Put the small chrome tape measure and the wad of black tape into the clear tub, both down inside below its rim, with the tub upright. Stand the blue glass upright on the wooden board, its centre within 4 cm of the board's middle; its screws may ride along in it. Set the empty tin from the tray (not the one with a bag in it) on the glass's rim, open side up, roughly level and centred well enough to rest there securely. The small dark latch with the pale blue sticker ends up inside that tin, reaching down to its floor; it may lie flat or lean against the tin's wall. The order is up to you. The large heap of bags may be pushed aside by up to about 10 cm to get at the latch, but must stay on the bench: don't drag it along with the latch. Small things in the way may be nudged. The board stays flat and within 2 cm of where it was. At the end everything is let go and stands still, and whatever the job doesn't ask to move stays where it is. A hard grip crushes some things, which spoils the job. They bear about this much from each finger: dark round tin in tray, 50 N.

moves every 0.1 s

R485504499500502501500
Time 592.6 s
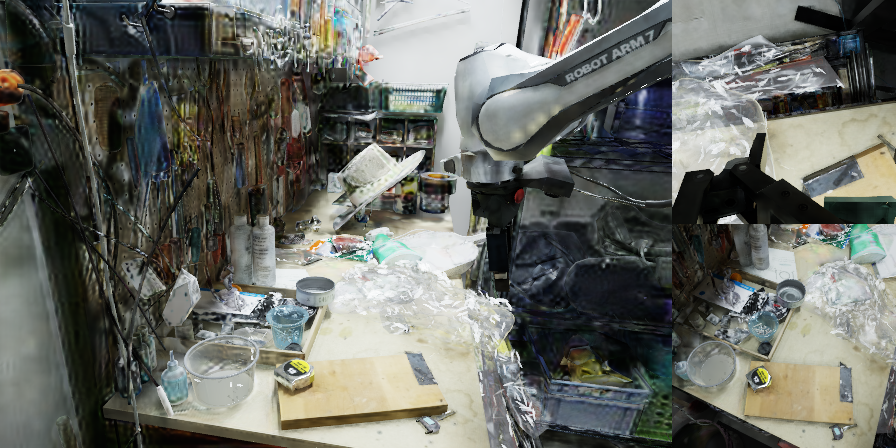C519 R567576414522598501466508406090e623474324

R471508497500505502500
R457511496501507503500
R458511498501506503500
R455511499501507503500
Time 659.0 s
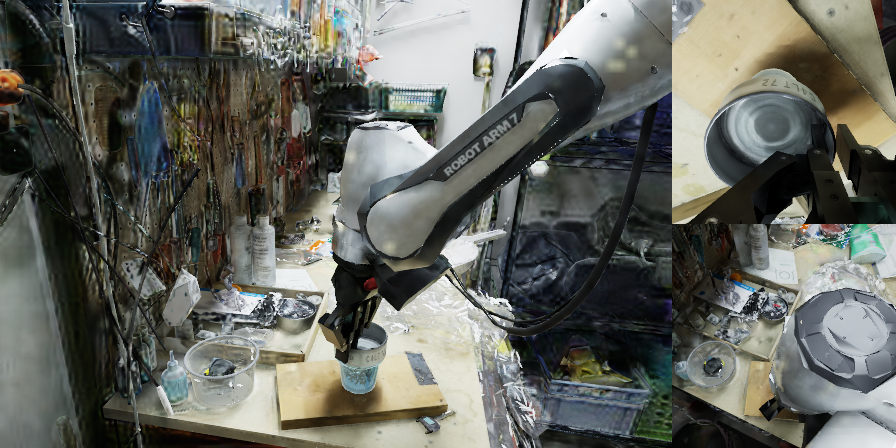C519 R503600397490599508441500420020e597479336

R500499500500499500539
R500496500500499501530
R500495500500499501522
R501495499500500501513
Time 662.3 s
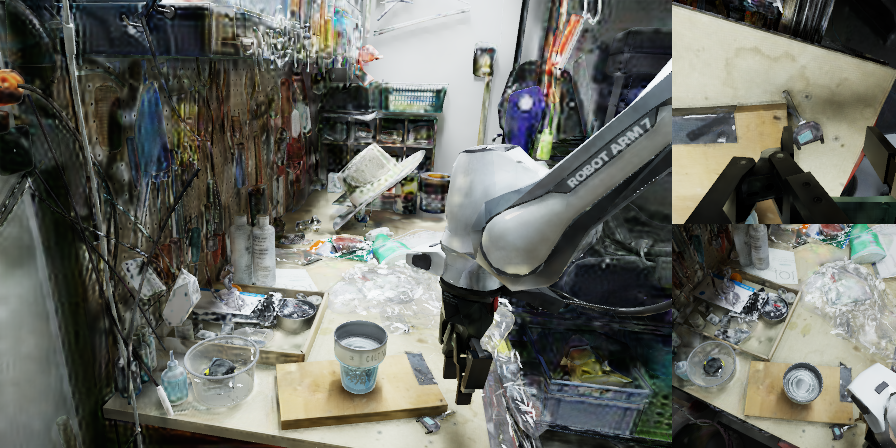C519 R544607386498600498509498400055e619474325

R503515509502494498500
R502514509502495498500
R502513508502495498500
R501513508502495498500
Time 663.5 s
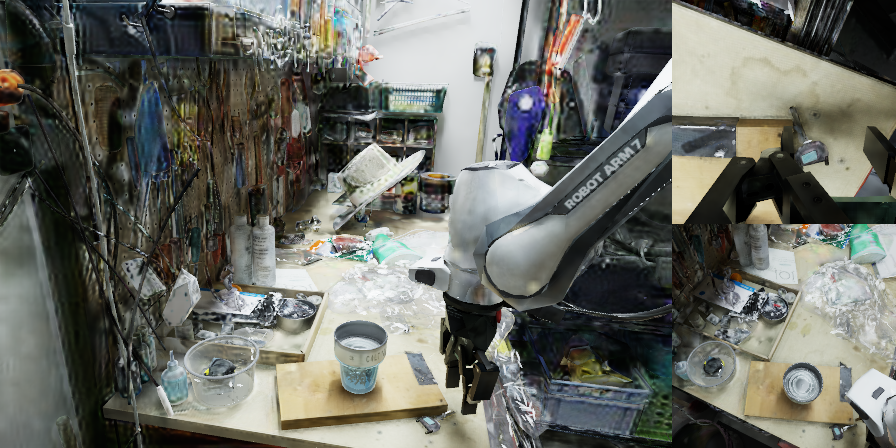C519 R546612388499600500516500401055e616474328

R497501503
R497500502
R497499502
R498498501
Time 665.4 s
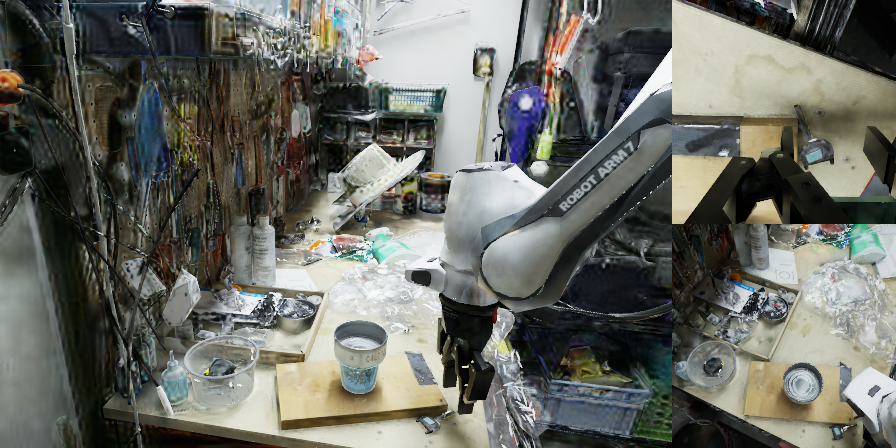C519 R545613388500600500515500401055e615474328

R504504499499500500507
R508509500499500500507
R510515500500500500505
R510520500
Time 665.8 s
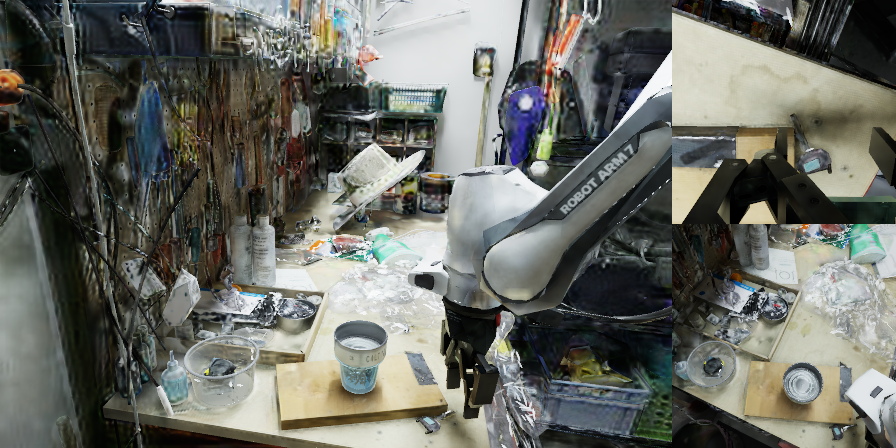C519 R547614388501600499514499401062e615474329

R506517501
R503517502
R500516504
R499513504
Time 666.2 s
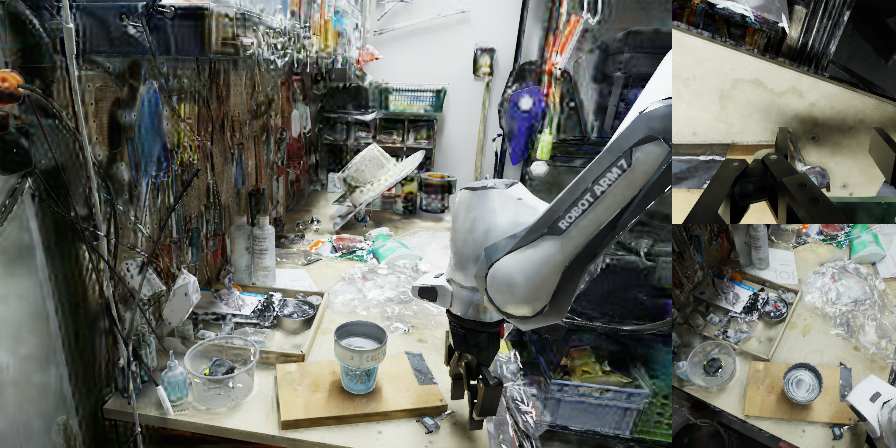C519 R549618387502600499514499401061e613475330

R498512504
R497512504
R496511504
R495510503
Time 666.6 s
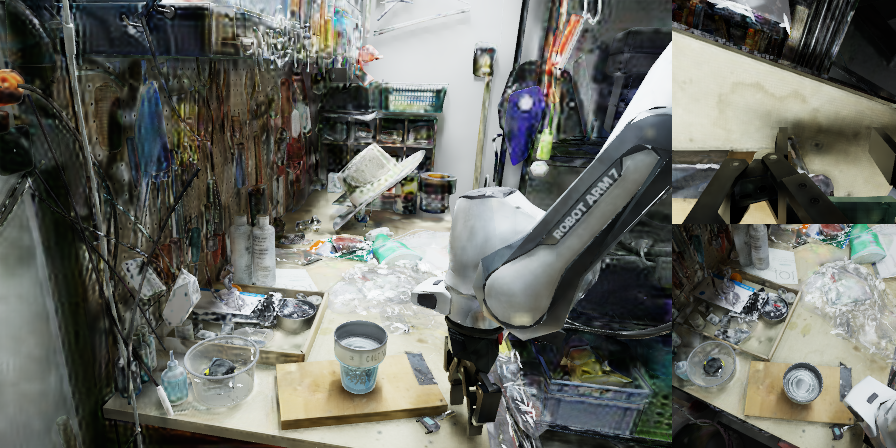C519 R549621387502600499514499401061e610475332

R495509503
R494508503
R494508502
R494507502
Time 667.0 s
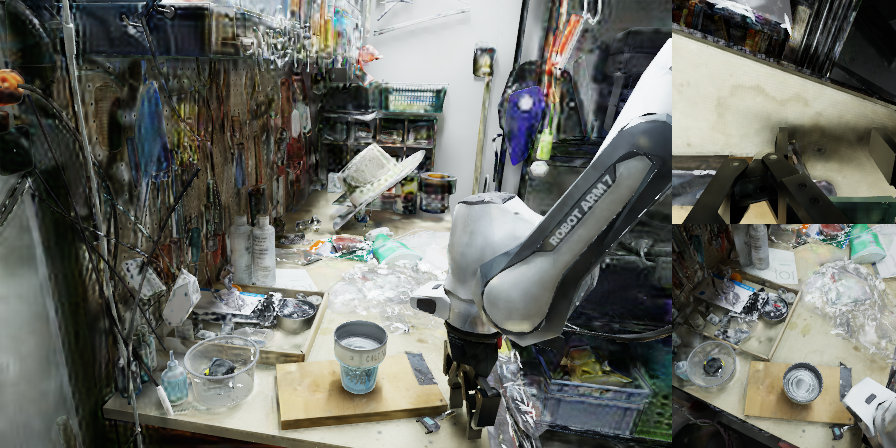C519 R549623388502600500515499401061e609476333

R494506502
R494505502
R494503502
R494503502
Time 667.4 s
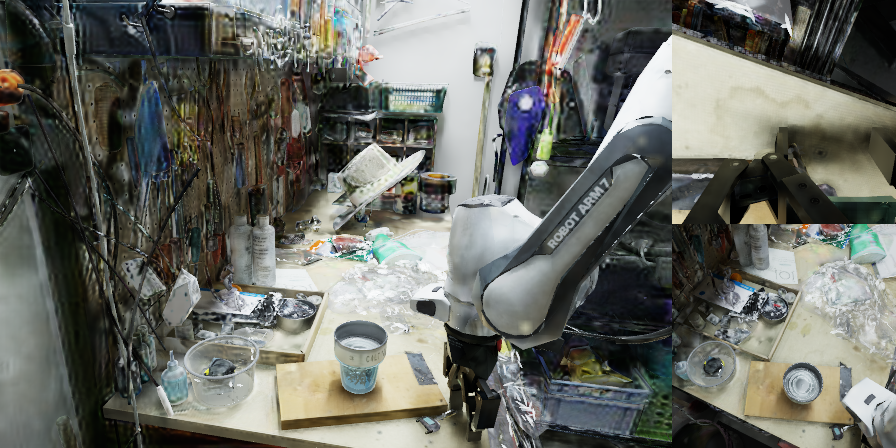C519 R549623388502600500515500401061e608476333

R494502502
R495502501
R497502500
R498502499
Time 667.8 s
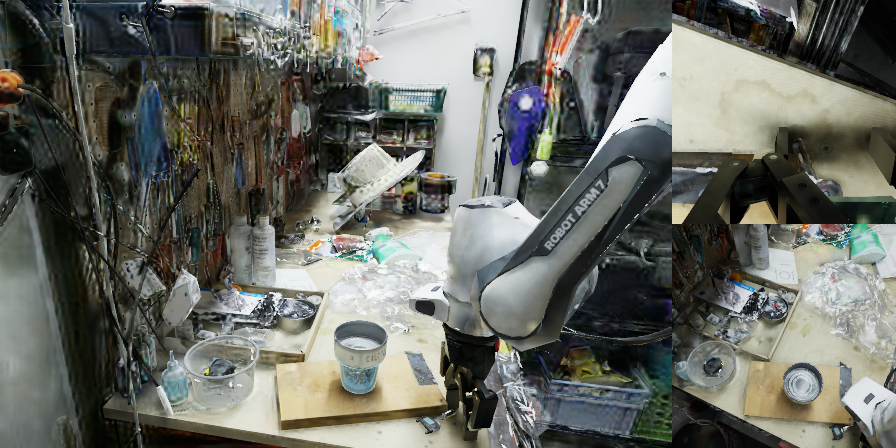C519 R548624388500600500515500401062e608476334

hold
hold
hold
hold
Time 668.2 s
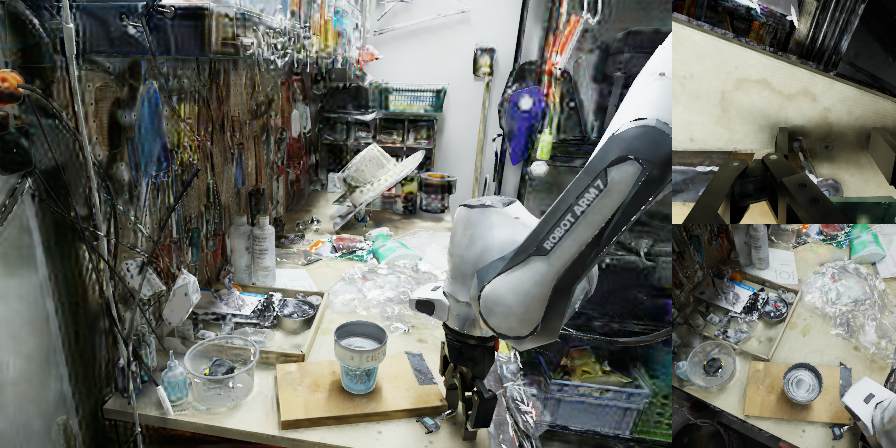C519 R547624388500600500515500401062e608476334

R500501498499500500460
R500501498499500500460
R501501499500500499460
R503500498500500499460e501500499
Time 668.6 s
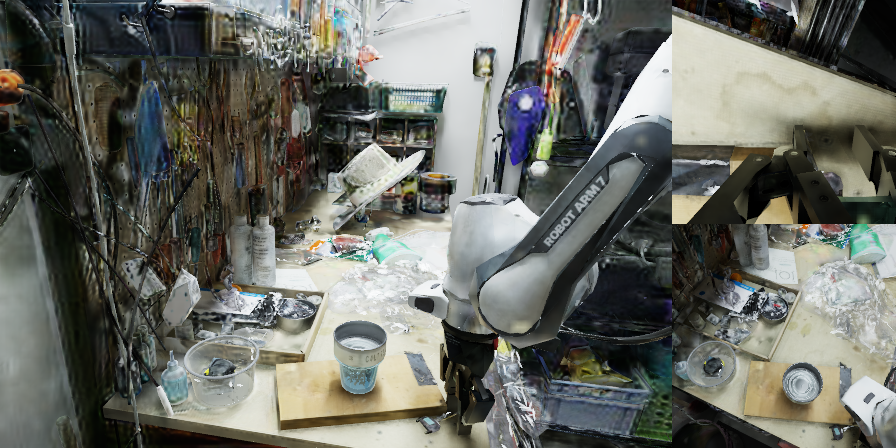C519 R546623388499600500515501401035e608476333

R504502498499500499461
R500500500500500500500
R500500500500500500509
R500500500500500500519
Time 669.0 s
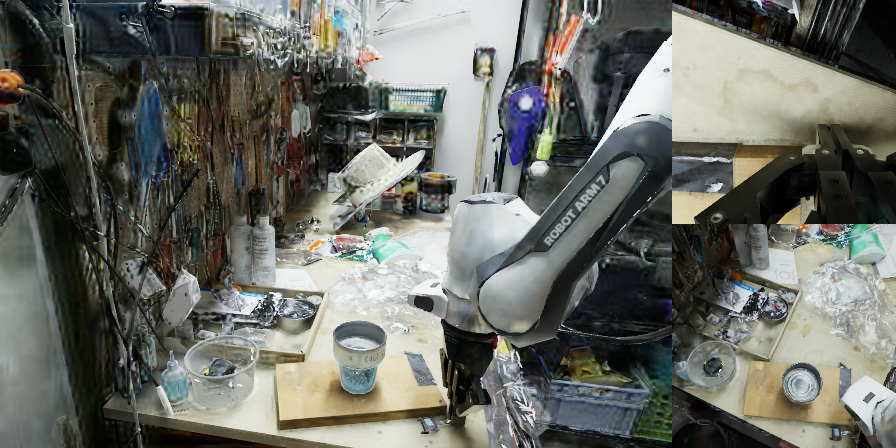C519 R546622388498600501515501401011e608476333

R501499499500500500524
R502499500500500500515
R502499500500500500506
hold
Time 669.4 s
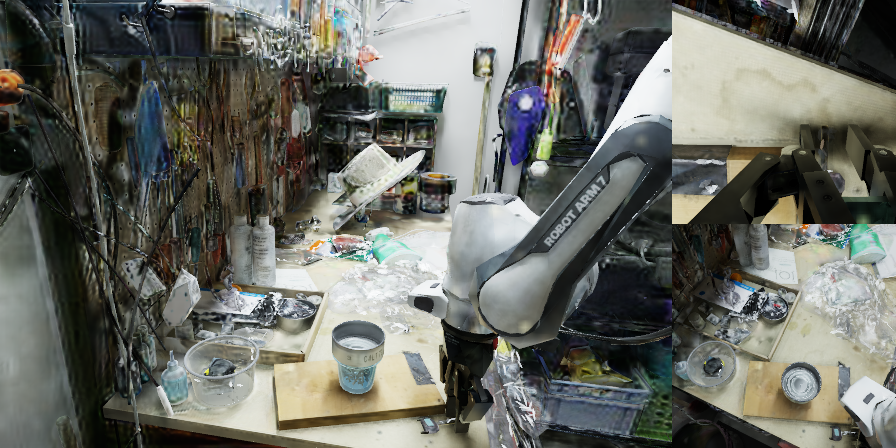C519 R546623388498600501515501401031e608476333

hold
R501499500500500500470
R501499500500500500470
R501499500500500500473
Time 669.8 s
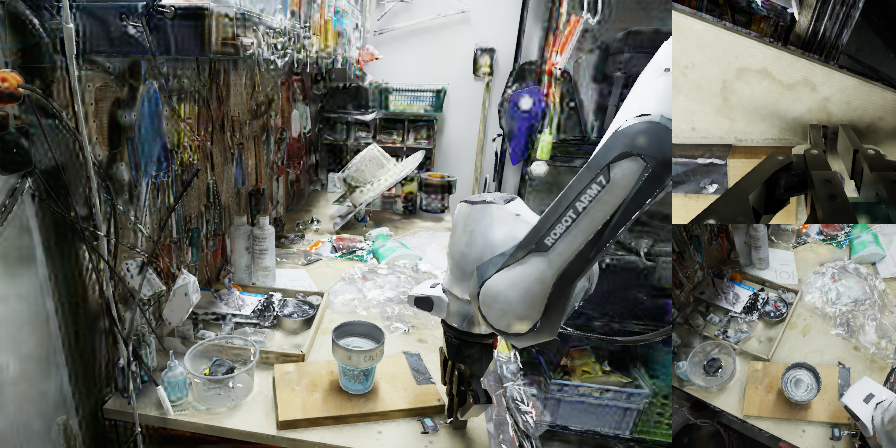C519 R546622388498600501515501401014e608476333

R501499500500500500482
R501499500500500500491
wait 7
R502488500500502499496
R502477500500504499496
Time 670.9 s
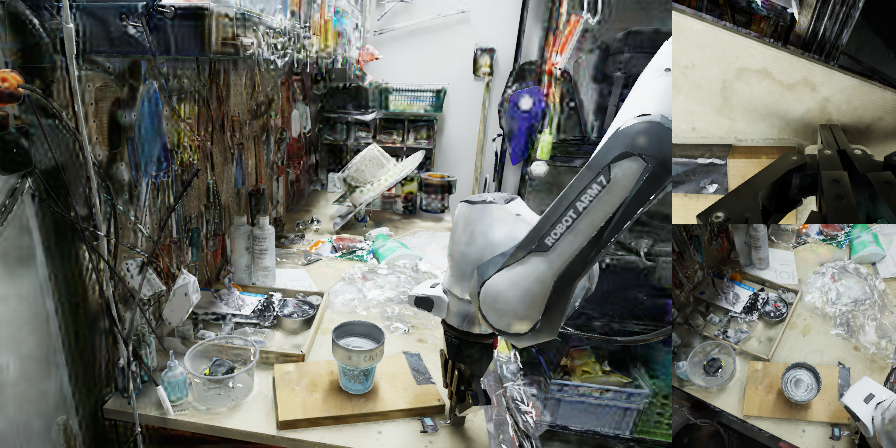C519 R546622388498600501515501401004e609475332

R502458499499507498496
R502442499500509497496
R502427499500511496496
R503419499501512496496
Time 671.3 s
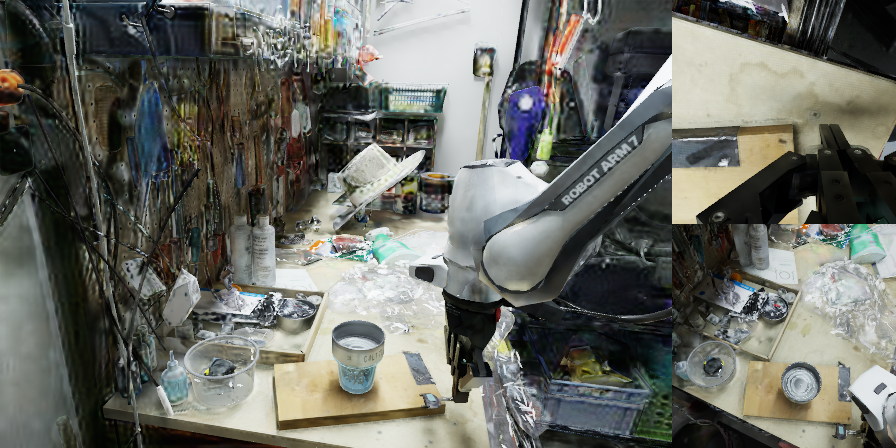C519 R546609388500600499508499400004e618474327

R498417501501513495496
R494418505502514495496
R482438512502513494496
R471458518502512494496
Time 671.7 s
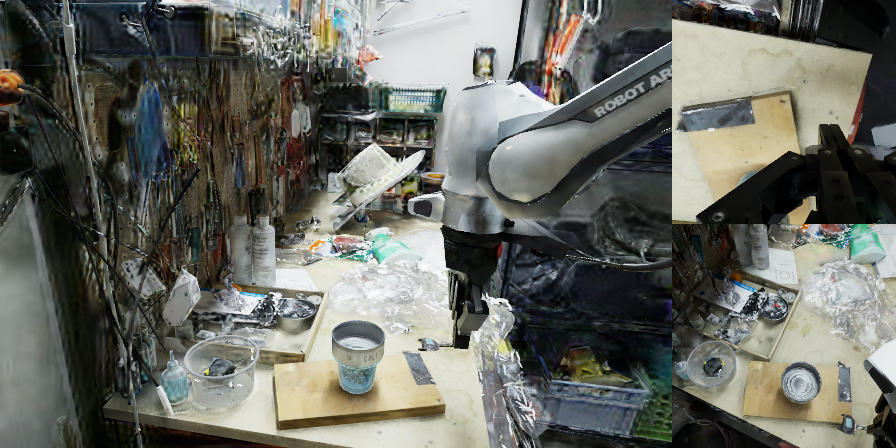C519 R543587388500600499496499400004e627474320

R464477523501511493496
R459492526500511493496
R454500528499511492496
R453504527499510493496
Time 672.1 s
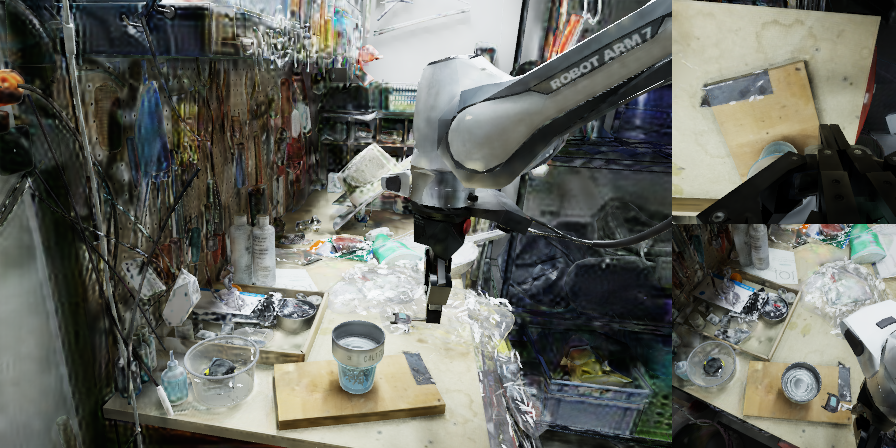C519 R533582394502600500488500401004e619474324

R461505522499508493496
R465504518499507494496
R469502515498507495496
R472500513499507496496
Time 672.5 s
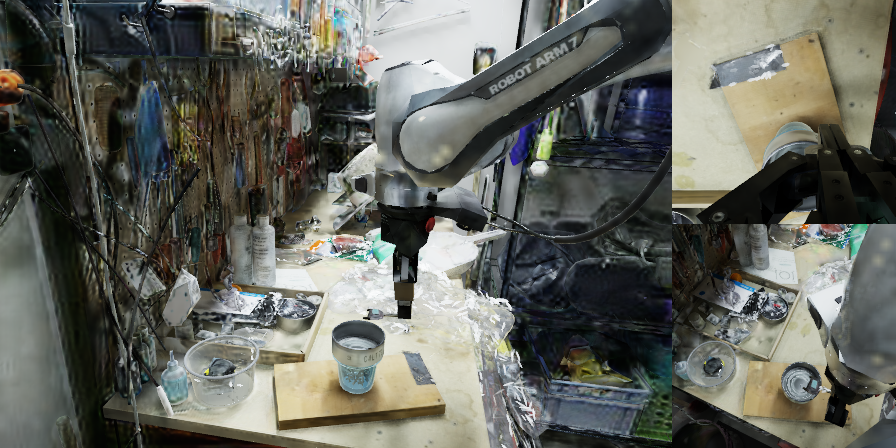C519 R524583399505600499483500402004e609475330

R475499511499506496496
R477499508499506496496
R480500505498505496496
R482500504499505497496
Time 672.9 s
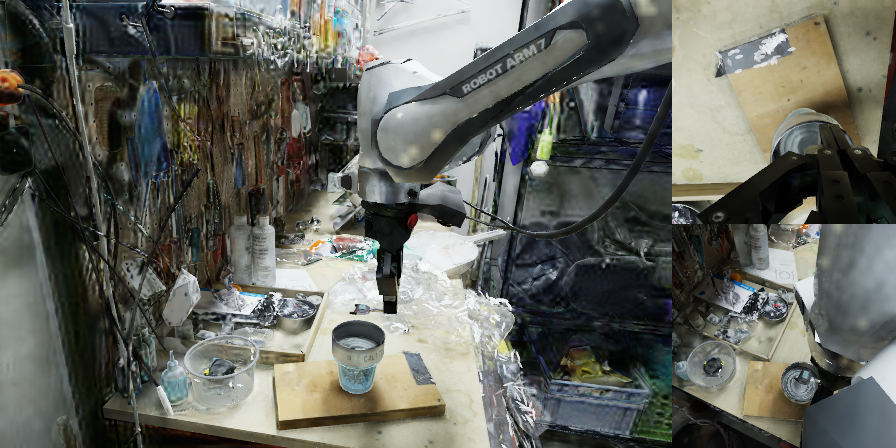C519 R520583402506600499480500402004e605476333

R483500504499504497496
R483500503499504497496
R484500503499504497496
R486500502498504497496
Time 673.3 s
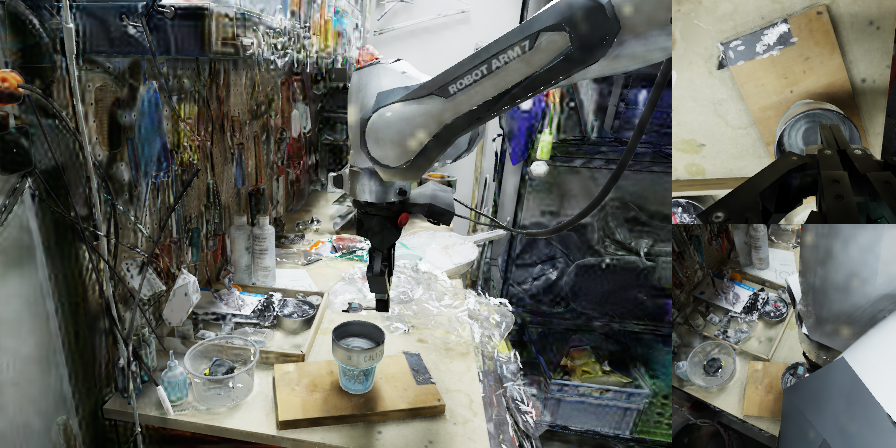C519 R517583403507600499478501402004e602477335

R489500500498504497496
R491500499499503497496
R492499499499503498496
R493499498499503498496
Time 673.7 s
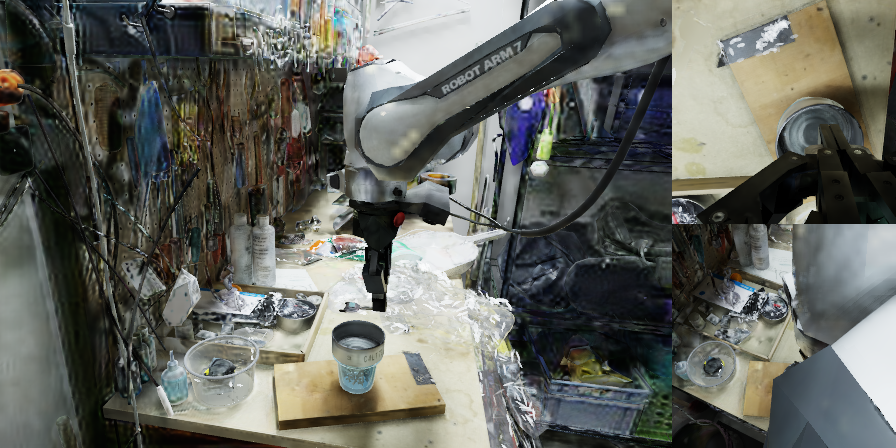C519 R516583404507600499477500403004e601478336

R493499498499503498496
R494500498499502498496
R495501499
R497501500
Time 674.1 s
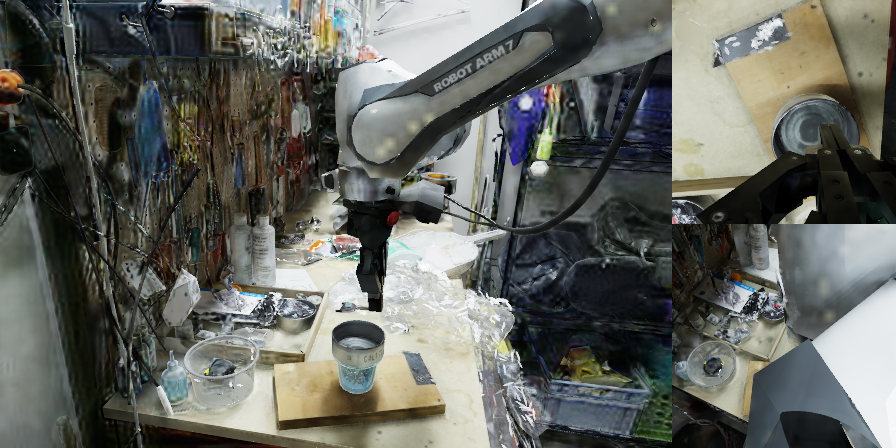C519 R515583403509600498476500403004e600478336

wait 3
R502499500
R502499500
R502499500
R502499500
R502499500
R502499500
R502499500
R502499500
R502499500
R502499500
hold
hold
